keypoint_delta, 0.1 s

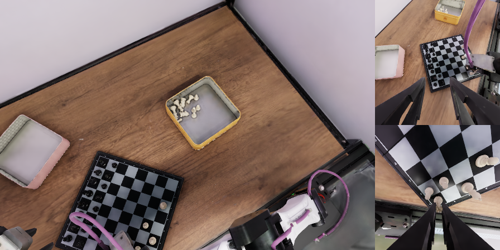R -103 706 -128, 1 100 0, 73 -1 68, 10. L -295 547 -54, 38 75 55, 83 -1 -56, 43. Camera 750, 1 94 34, 100 -2 0

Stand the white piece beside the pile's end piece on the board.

R502496495501501505492501497 L500500500503500497496501502
